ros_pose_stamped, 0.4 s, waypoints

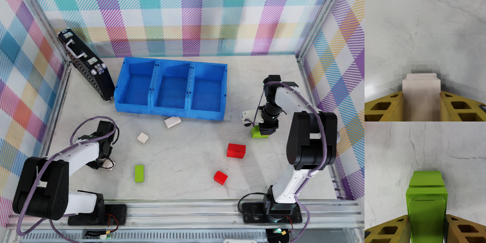R 311 -314 59, -1 1 -100, 100 1 -1, 31. L 213 350 14, 21 45 -87, 91 -41 1, 31. Camera -165 -12 950, 50 1 -87, -1 -100 -2
right_pose: {position: {x: 0.3113, y: -0.3144, z: 0.0585}, orientation: {x: -0.702, y: -0.712, z: 0.001, w: 0.005}}
right_gripper: {position: 0.0306}
left_pose: {position: {x: 0.2132, y: 0.3498, z: 0.0145}, orientation: {x: -0.811, y: -0.526, z: -0.218, w: 0.137}}
left_gripper: {position: 0.0307}

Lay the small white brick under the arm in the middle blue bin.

right_pose: {position: {x: 0.2985, y: -0.3143, z: 0.0348}, orientation: {x: -0.701, y: -0.711, z: 0.029, w: 0.034}}
right_gripper: {position: 0.0000}
left_pose: {position: {x: 0.2153, y: 0.3498, z: 0.0155}, orientation: {x: -0.811, y: -0.526, z: -0.218, w: 0.137}}
left_gripper: {position: 0.0000}
